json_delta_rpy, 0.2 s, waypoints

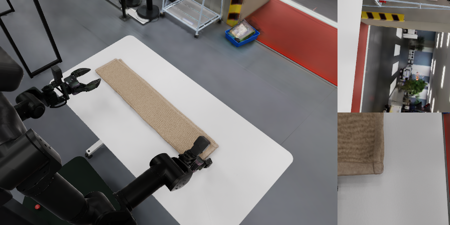R 576 -389 17, 71 2 -70, -2 -100 -5, 41. L 475 243 148, 99 -5 -9, -4 -99 12, 96. Camera 66 -680 1168, 40 41 -82, 72 -69 0

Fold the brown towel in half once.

{"right": {"position": {"x": 0.9, "y": 0.9, "z": 0.5}, "grip": 0.00}}
